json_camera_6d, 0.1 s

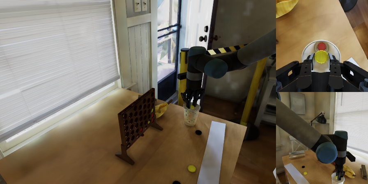R 286 65 921, 6 87 48, 93 -23 30, 28. Camera 633, -6 -88 -47
{"arm": {"position": [0.286, 0.065, 0.921], "rotation": [-0.371, -0.428, 0.824, 0.927, -0.229, 0.298], "gripper": 0.028}}

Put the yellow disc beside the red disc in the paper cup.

{"arm": {"position": [0.288, 0.078, 0.924], "rotation": [-0.370, -0.420, 0.829, 0.927, -0.229, 0.298], "gripper": 0.005}}
